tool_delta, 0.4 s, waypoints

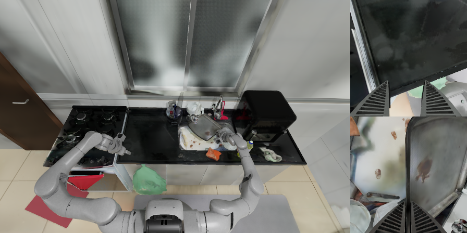R 412 1185 789, -8 76 65, -50 -59 63, 7. L -341 1113 557, 10 95 29, 94 1 -34, 63. Camera 1268, 2 77 63, 100 -3 0

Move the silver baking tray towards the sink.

R501495479501500502493 L500501500499500500502
